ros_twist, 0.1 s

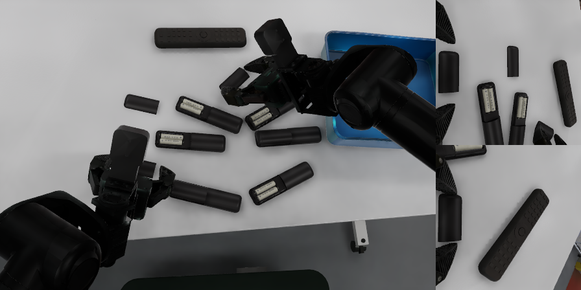R 595 31 6, 45 43 -78, 69 -72 0, 68. L 408 232 33, 61 -16 -78, -25 -97 -1, 83. Camera 161 220 872, 31 -16 -94, -6 -99 14

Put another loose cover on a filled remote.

right_twist: {linear: {x: -0.003, y: 0.001, z: 0.006}, angular: {x: 0.01, y: -0.02, z: 0.00}}
right_gripper: {position: 0.060}
left_twist: {linear: {x: 0.002, y: -0.010, z: 0.010}, angular: {x: 0.00, y: 0.00, z: 0.00}}
left_gripper: {position: 0.084}
